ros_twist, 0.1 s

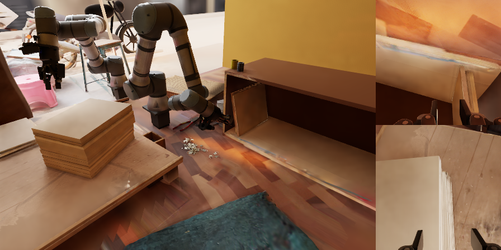R 553 379 303, 23 32 -92, 50 -85 -17, 61. L -122 795 46, -76 14 -64, 5 -96 -27, 30. Camera 666 1462 614, -53 -69 -49, -78 63 -3

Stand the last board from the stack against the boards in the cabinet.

finished: true
